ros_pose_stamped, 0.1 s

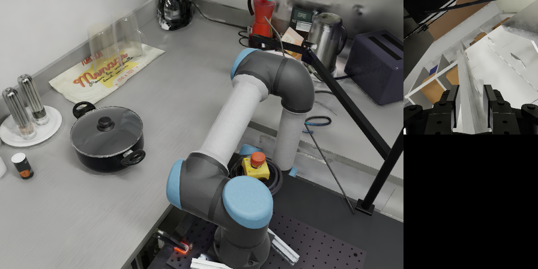R 336 -93 -131, 10 -99 -5, 55 10 -83, 22. Camera -472 -156 981, 61 36 -71, 51 -86 0
pose: {position: {x: 0.3362, y: -0.0933, z: -0.1315}, orientation: {x: 0.174, y: 0.702, z: -0.650, w: 0.234}}
gripper: {position: 0.0218}

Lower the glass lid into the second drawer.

pose: {position: {x: 0.3328, y: -0.0829, z: -0.0779}, orientation: {x: 0.369, y: 0.572, z: -0.643, w: 0.350}}
gripper: {position: 0.0216}
